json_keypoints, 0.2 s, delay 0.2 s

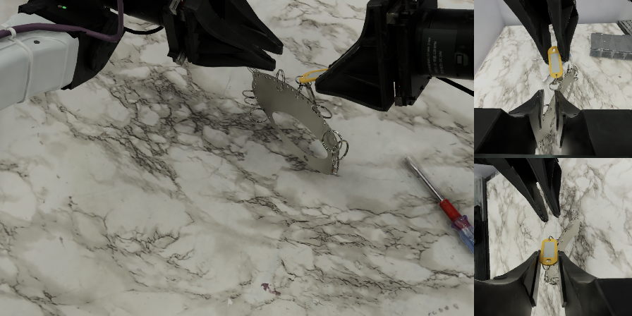R 459 22 224, 2 90 -44, 90 -21 -39, 21. L 465 93 212, 0 -100 0, -100 -1 -2, 12. Camera 134 -4 755, 36 14 -92, 37 -93 0
{"right": {"points": [457.3, -85.4, 276.6, 441.2, 26.4, 231.5, 477.6, 18.0, 215.8]}, "left": {"points": [464.7, 212.8, 211.1, 449.1, 92.8, 211.3, 481.4, 92.9, 212.0]}}

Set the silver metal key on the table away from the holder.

{"right": {"points": [457.4, -85.4, 276.4, 450.4, 24.3, 227.3, 468.4, 20.2, 219.6]}, "left": {"points": [463.8, 212.2, 208.5, 448.6, 92.1, 209.1, 480.5, 92.3, 209.0]}}
